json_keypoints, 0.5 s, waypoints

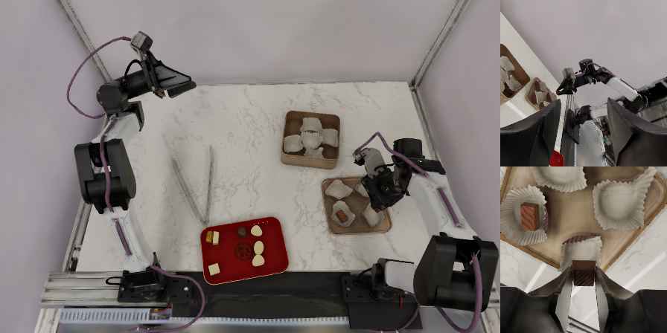R 224 -315 87, 27 20 -94, 59 -81 -1, 24. L 443 194 353, 26 -95 18, -50 3 87, 51. Camera -160 11 969, 49 3 -87, 1 -100 -3
{"right": {"points": [191.1, -339.2, 199.7, 211.0, -296.7, 87.0, 236.9, -332.4, 86.8]}, "left": {"points": [411.9, 307.4, 331.0, 425.4, 194.5, 383.4, 460.7, 192.5, 321.6]}}

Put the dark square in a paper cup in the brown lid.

{"right": {"points": [186.4, -338.4, 170.9, 207.9, -299.4, 57.9, 230.0, -329.8, 57.8]}, "left": {"points": [411.7, 307.3, 331.0, 425.1, 194.5, 384.0, 461.1, 192.5, 321.4]}}
